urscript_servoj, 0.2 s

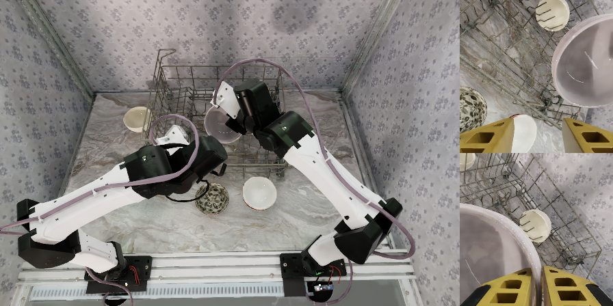R joints 39 86 95 -43 15 -29, 359 -68 347, 79 31 -54, 60 -61 52, 7. L joints -68 88 100 -67 -36 -98, 232 15 316, 72 -18 -67, 41 -66 63, 34. Camera -119 -48 902, 51 0 -86, -2 -100 -1
servoj([0.6861, 1.4968, 1.6619, -0.7489, 0.2671, -0.4982]) # right
rq_move(236) # right
servoj([-1.1887, 1.5354, 1.7370, -1.1621, -0.6258, -1.7021]) # left
rq_move(161) # left

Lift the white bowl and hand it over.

servoj([0.6174, 1.5195, 1.5802, -0.6064, 0.2212, -0.7080]) # right
rq_move(255) # right
servoj([-1.2213, 1.6183, 1.7693, -1.2393, -0.5655, -1.8089]) # left
